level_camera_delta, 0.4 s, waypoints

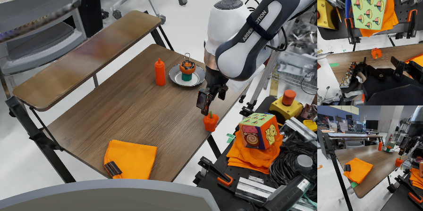R 170 764 791, 0 100 -1, -65 0 -76, 88. Camera 865, 0 69 72, 100 0 0

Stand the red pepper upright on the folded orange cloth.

R505556500502500500490
